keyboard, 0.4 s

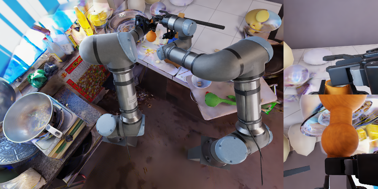R 15 675 871, -60 30 75, -80 -24 -55, 28. L 6 701 873, 58 21 79, 80 3 -60, 34. Camera 973, -10 91 41, 99 11 0

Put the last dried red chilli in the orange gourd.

R> d4 r31 s5 z19 L> x34
